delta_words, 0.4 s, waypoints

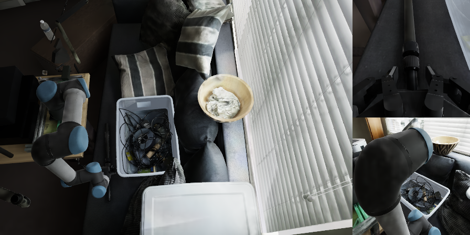R -472 1683 473, -8 73 68, 99 0 12, 48. Camera 1712, -1 89 45, 100 1 0

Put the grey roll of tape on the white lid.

R up 24 near 4 tipaway 0 open 1
